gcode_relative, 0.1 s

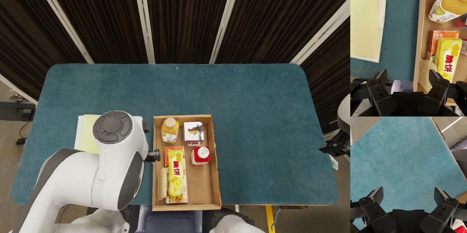R 332 -458 321, 0 0 -100, -85 53 0, 85. L 232 111 223, -5 1 -100, 16 -99 -2, 72. Camera 154 -7 870, 36 2 -93, 7 -100 1

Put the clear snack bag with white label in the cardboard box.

T1 G91 G1 X0.0 Y0.0 Z0.0 A0.0 B0.0 C0.0 S85.0
T2 G91 G1 X-0.1 Y2.7 Z2.3 A0.0 B-0.2 C0.1 S85.0
